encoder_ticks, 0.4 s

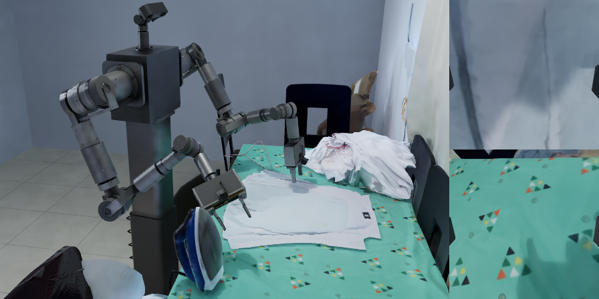R joints 113 -89 -100 -108 -36 85 60, 527 -416 159, 68 -54 -50, -73 -59 -35, 80. L joints -123 -98 124 -79 -8 104 -31, 580 239 51, 14 0 -99, -9 -100 -1, 80. Camera 959 -1671 875, -33 88 -34, 94 35 0
3332,1037,916,818,1634,3014,2735,80,648,932,3462,1147,1956,3229,1694,80

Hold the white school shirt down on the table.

3387,1012,823,1029,1476,3180,2921,80,648,932,3462,1147,1956,3229,1694,80
